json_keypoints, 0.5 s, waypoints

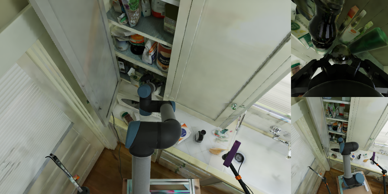R 786 34 483, 59 -31 -74, 7 -90 43, 76. Camera 50 111 1729, 45 0 -89, 0 -100 0
{"arm": {"points": [714.6, 71.1, 572.4, 782.6, 77.1, 462.6, 789.3, -9.4, 504.2]}}

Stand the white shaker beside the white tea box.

{"arm": {"points": [697.8, 79.8, 576.8, 767.5, 69.6, 475.0, 771.6, 15.3, 501.2]}}
